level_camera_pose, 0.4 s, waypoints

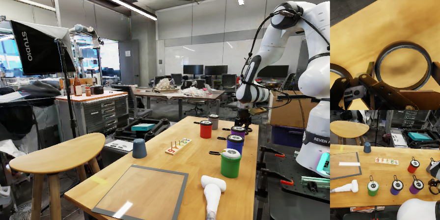R 504 403 1045, -1 100 0, -84 0 -54, 79. Camera 426, 0 23 97, 100 1 0
R626601511499600500416500446079

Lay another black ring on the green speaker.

R611573496500600500437500422039
